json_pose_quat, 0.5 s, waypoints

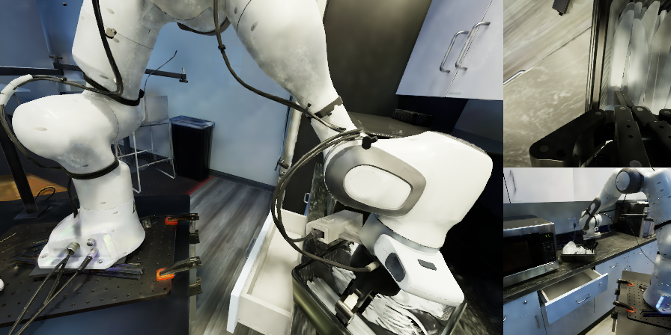R 455 -353 52, -17 0 -99, 92 37 -15, 0. Camera 190 -509 431, 31 87 -39, 95 -28 12
{"arm": {"position": [0.455, -0.353, 0.052], "rotation": [0.070, -0.561, -0.824, 0.046], "gripper": 0.000}}

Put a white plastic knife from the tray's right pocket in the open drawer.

{"arm": {"position": [0.456, -0.360, 0.043], "rotation": [0.080, -0.568, -0.816, 0.067]}}
